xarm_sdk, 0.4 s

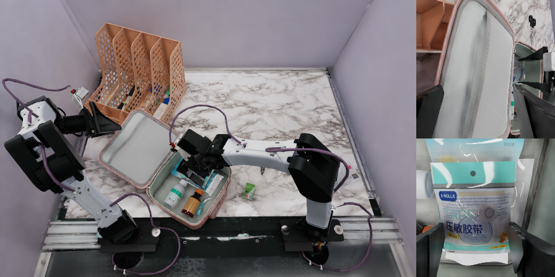R 198 70 55, 19 35 -92, 87 -49 -1, 66. L 326 367 165, 46 -78 -42, -28 -58 77, 79. Camera -114 44 854, 49 -1 -87, -1 -100 0
right.set_servo_cartesian([198.3, 70.1, 55.3, -179.5, -23.6, 60.6])
right.set_gripper_position(637)
left.set_servo_cartesian([325.6, 366.6, 165.2, 118.5, -29.2, 15.9])
left.set_gripper_position(755)

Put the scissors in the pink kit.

right.set_servo_cartesian([198.8, 70.3, 55.4, -179.6, -23.7, 60.6])
right.set_gripper_position(781)
left.set_servo_cartesian([325.4, 366.5, 165.4, 118.3, -29.2, 16.0])
left.set_gripper_position(753)
